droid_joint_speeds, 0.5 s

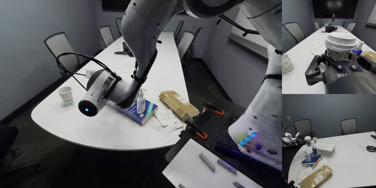R joints 34 54 1 -94 -89 105 -34, 669 190 218, 65 -71 -26, -74 -68 0, 77. Camera 90 546 607, 56 -59 -57, -71 -71 4

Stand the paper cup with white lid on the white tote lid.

[-0.13, 0.09, -0.08, 0.18, -0.11, 0.17, -0.09, 0.13]
